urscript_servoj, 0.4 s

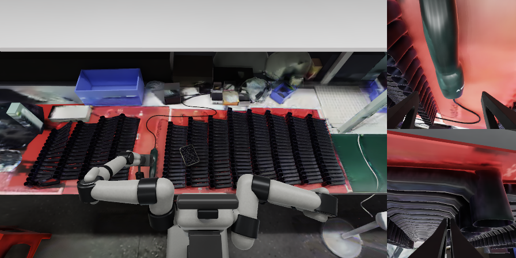R joints -12 101 -74 -138 -121 5 -29, 236 -239 56, 53 10 -84, -18 98 0, 4. L joints -52 78 -80 -103 -88 -27 -3, 339 320 100, 31 -20 -93, 7 98 -19, 67. Camera -124 41 1289, 50 1 -86, 2 -100 1
servoj([-0.2021, 1.7623, -1.2874, -2.4078, -2.1115, 0.0947, -0.5090]) # right
rq_move(244) # right
servoj([-0.9090, 1.3687, -1.3942, -1.7960, -1.5432, -0.4645, -0.0592]) # left
rq_move(64) # left

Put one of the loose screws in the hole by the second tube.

servoj([-0.3167, 1.6982, -1.4065, -2.3374, -2.1011, 0.1051, -0.5010]) # right
rq_move(255) # right
rq_move(61) # left
